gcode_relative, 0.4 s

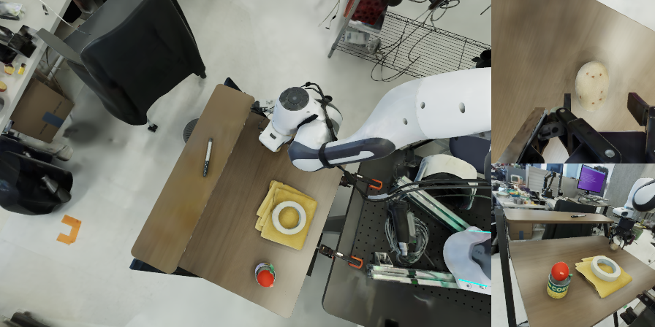R 638 -138 34, -2 3 -100, -92 -40 1, 70. Camera 643 166 949, 9 -21 -97, -92 -38 0

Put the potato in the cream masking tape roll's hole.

G91 G1 X0.0 Y0.1 Z0.4 A0.1 B0.4 C-0.2 S69.3
